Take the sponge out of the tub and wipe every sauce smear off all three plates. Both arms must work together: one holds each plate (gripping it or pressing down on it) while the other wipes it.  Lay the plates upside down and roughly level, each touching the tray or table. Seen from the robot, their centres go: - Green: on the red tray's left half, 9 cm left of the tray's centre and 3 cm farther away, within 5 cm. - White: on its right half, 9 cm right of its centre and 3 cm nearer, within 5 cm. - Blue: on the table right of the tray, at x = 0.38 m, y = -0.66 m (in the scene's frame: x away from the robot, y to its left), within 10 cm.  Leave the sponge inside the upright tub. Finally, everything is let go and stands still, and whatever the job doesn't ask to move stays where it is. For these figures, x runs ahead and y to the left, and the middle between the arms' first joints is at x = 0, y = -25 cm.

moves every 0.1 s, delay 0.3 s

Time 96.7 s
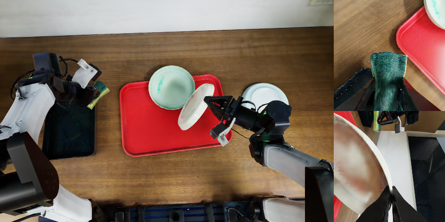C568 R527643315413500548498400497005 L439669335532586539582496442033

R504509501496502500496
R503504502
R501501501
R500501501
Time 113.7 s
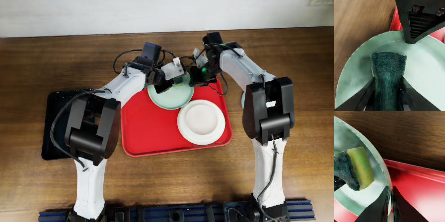C568 R522687356464593506591534523006 L508686356551580532537513408033

L483519488492497506490
L487518497493501506490
L491516505494503506490
L492516508496497504490
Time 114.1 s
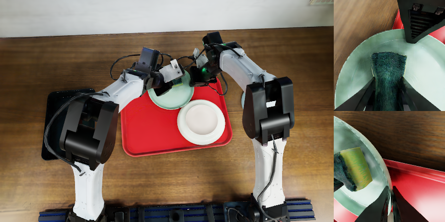C568 R522687356464593506591534523006 L507686355550579536543513411033

L492515508498491503490
L489517503497483502490
L486517500496476501490
L483521494493472501490
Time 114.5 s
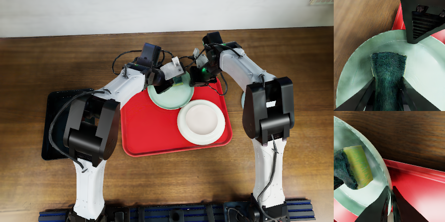C568 R522687356464593506591534523006 L508686356550580533542511410033

L482519490492470501490
L481519489492468501490
L479519489492466501490
L478519489491465501490
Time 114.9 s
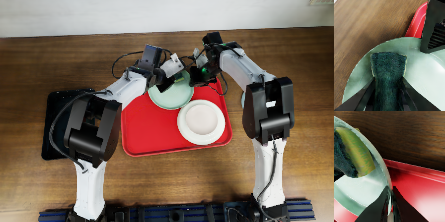C568 R522687356464593506591533523006 L508685360546578544558511420033

L477519489491465501490
L476520488492465501490
L475520487492464501490
L472520486492464501490
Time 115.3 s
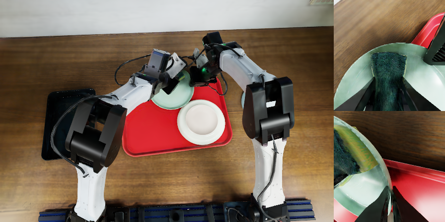C568 R522687356464593506591533523006 L509685360536577552577506437033

L470521485493464501490
L468521483493465501490
L466521483493465501490
L467520484494465502490
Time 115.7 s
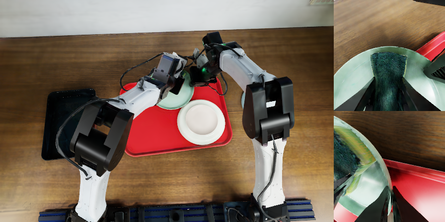C568 R522687356464593506591533523006 L510685361525577558591501460033

L469519486494465502490
L474518491494480505490
L481517496495495507490
L484508497496504508490
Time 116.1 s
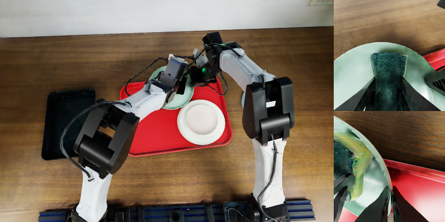C568 R522687356465593506591533523006 L509685360513577562599496486033

L485499496496508508490
L484483495496506507490
L484467494497504505490
L474457489498503503490
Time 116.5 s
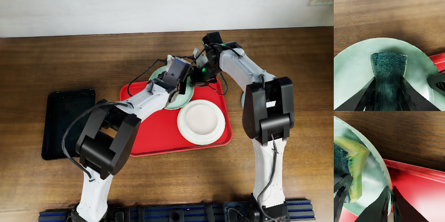C568 R522687356465593506591533523006 L508685359510579561599498487033

L465450488501503501490
L458456487502504500490
L452471481500505501490
L452489475496507502490
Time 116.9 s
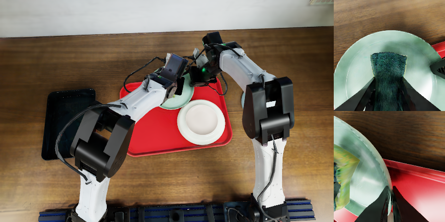C568 R522687356465593506591533523006 L503679356510583555598500483033

L453497472495508502490
L455495472495509501490
L458491473496509501490
L471491480498507501490
